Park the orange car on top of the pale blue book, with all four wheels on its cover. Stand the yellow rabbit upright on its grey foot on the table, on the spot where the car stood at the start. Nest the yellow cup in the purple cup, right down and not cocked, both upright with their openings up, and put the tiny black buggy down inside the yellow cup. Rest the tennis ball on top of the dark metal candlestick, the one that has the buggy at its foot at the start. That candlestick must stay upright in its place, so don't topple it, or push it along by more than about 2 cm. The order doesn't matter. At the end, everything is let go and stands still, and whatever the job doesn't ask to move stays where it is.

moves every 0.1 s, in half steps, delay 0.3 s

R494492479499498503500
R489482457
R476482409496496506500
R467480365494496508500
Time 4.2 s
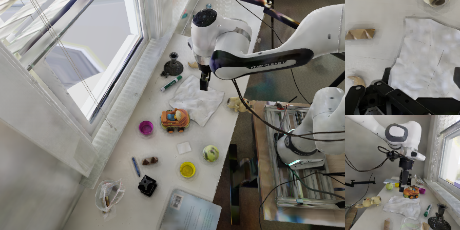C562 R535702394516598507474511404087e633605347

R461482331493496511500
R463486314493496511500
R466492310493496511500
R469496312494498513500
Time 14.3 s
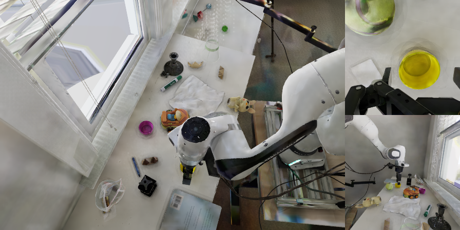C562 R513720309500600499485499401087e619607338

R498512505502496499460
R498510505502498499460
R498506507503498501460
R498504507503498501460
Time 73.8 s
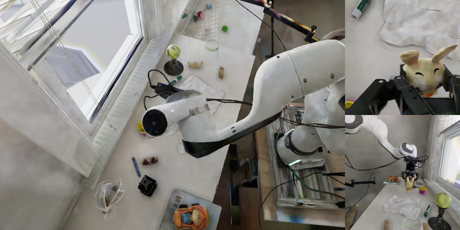C562 R506707358525578557593497464049e601614337

R472484523527510499490
R480472526518510502490
R483470525514508503490
R485474522512506504490
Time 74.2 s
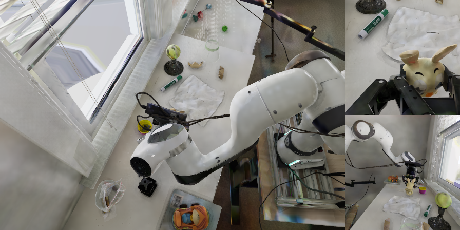C562 R504709359532558575593496463049e590622331

R487484517510506503490
R491496512507504502490
R496502506
R498504501
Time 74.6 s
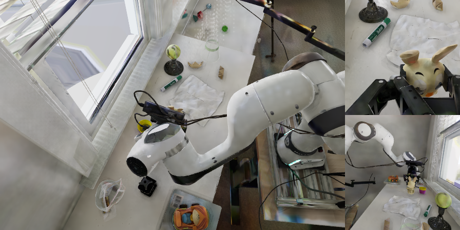C562 R503705361533555577592499461049e588623330

R501502497
R501500496
R503498497
R503498497
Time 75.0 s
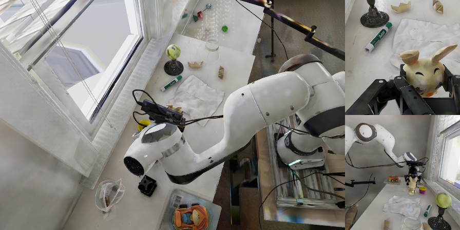C562 R502706362534553578591500460049e586624330

hold
hold
R503498501
R503498501
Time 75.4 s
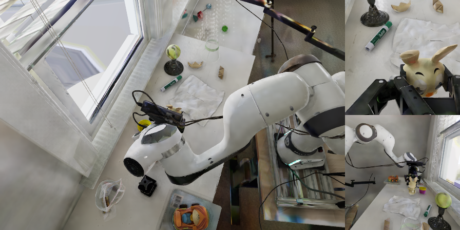C562 R502706362534553578592500460049e586624330

R503498501
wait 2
R503506501
R503516501
R504524501
R503530501
R502534499
R498536501
R496532499
R494528500
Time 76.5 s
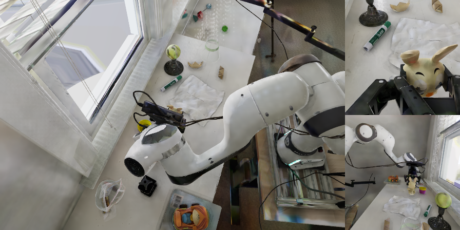C562 R503707362534553578591500459049e586624330

R494522500
R494520500
R494518502
R496512501
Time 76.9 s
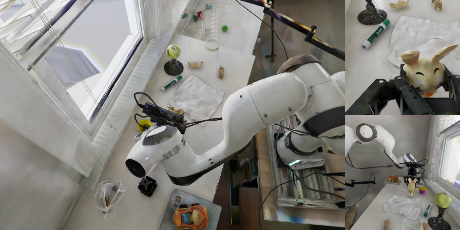C562 R503708362534553578591500460049e586625330

R498506501497500499539
R500502500498500501539
R500500500498500501539
R500500500498500501531
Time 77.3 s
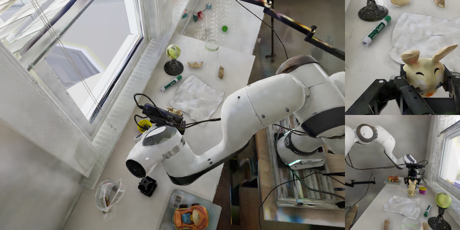C562 R502711362534553578592500460048e585625330

R502498499499500498522
R502498499499500498514
R502498499499500498505
hold
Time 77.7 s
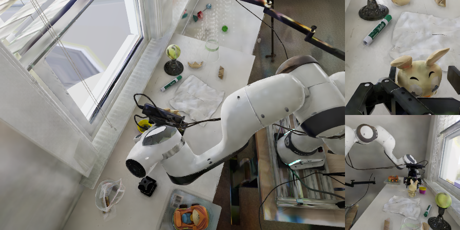C562 R502711362533554577592500460082e585625330

hold
hold
hold
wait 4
R496488484
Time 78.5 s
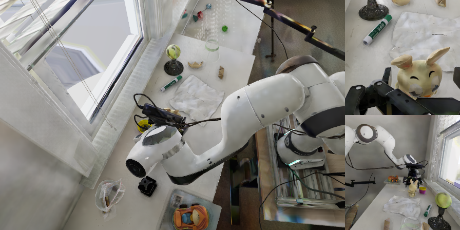C562 R502711362533554577592500460087e585625330

R489478470
R484466455
R478458444
R475446441
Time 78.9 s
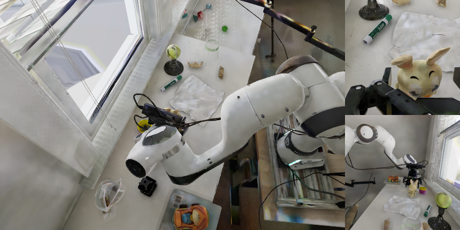C562 R502710362533554578592500461087e585625330

R473436442
R472424444
R471414449
R474424456
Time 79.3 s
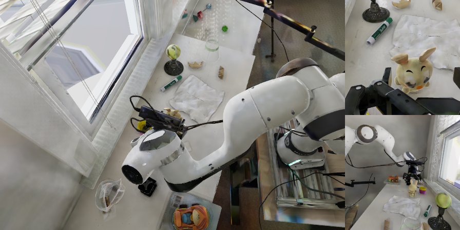C562 R500703355533554578592500461087e585625328

R476438464
R482468474
R486490484
R488504490
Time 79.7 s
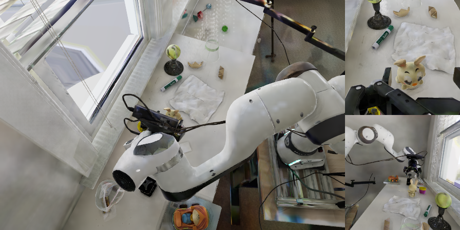C562 R497689349533554577592500461087e585626326

R491508493
R493506492
R494504494
R496500495
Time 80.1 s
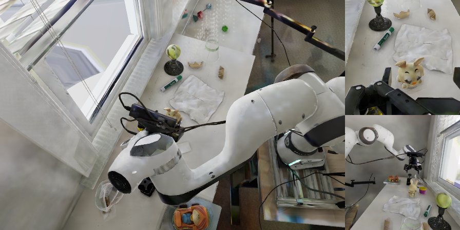C562 R496687347533554577592500461087e584627325

hold
hold
hold
hold
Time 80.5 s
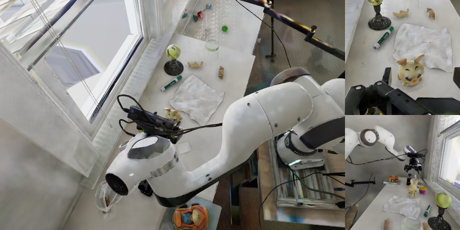C562 R495688346534554577592499460087e583629324

hold
hold
hold
hold
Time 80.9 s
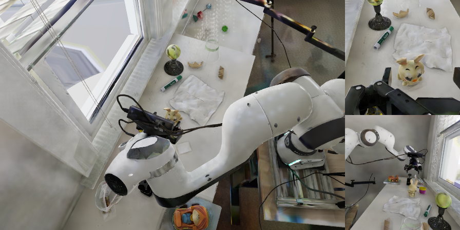C562 R495688346534554577592499460087e582629324

hold
hold
hold
hold
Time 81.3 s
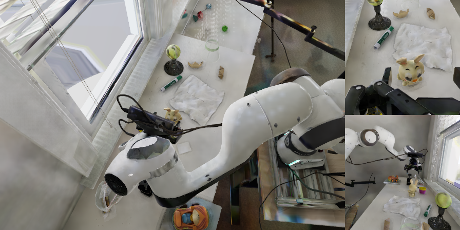C562 R495688346534554577592499460087e582629324

hold
hold
hold
hold
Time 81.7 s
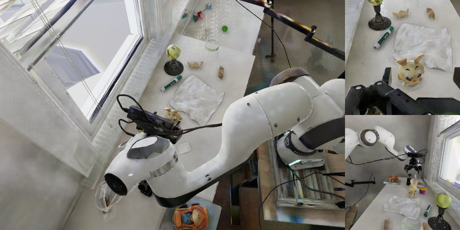C562 R495688346534554577592499460087e582629324

done
